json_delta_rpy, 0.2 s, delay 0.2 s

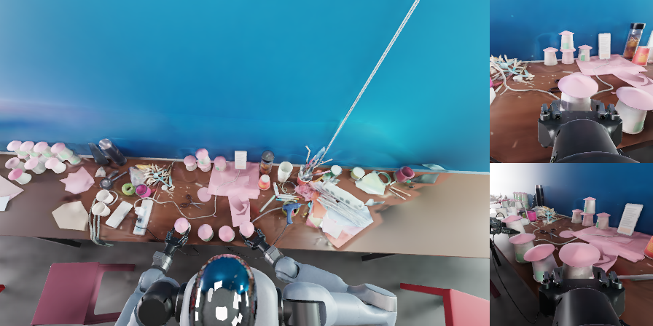R 313 -37 63, 65 64 -41, 70 -71 0, 61. L 316 295 62, 89 -20 -41, -22 -98 0, 62. Camera 46 -36 1277, 48 1 -88, 4 -100 1

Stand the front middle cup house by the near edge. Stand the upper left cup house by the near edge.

{"right": {"position": {"x": -4.0, "y": 0.6, "z": -7.3}, "rotation": {"roll": -0.1, "pitch": 0.1, "yaw": 0.0}, "grip": 0.57}, "left": {"position": {"x": -4.0, "y": 0.3, "z": -6.6}, "rotation": {"roll": 0.0, "pitch": -0.2, "yaw": -0.1}, "grip": 0.58}}
